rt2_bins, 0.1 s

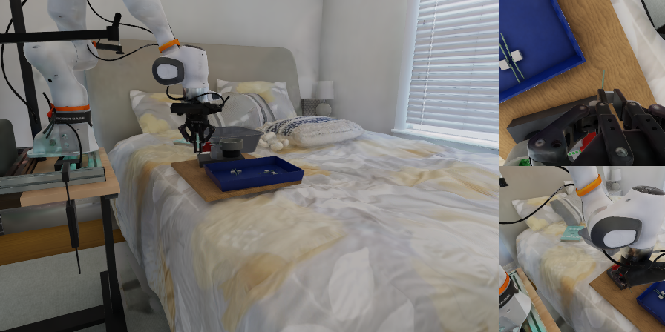R 406 -183 106, 2 6 -100, -90 45 1, 15. Camera 164 -1309 344, 35 90 -25, 93 -36 0

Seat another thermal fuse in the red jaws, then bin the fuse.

0 126 138 127 125 128 140 254
